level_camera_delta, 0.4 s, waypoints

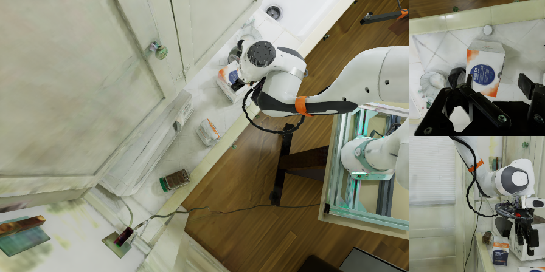R 157 967 355, 3 99 15, -74 12 -67, 72. Camera 1201, 1 99 15, 100 -1 0

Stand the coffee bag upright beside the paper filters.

R395491364515506474499
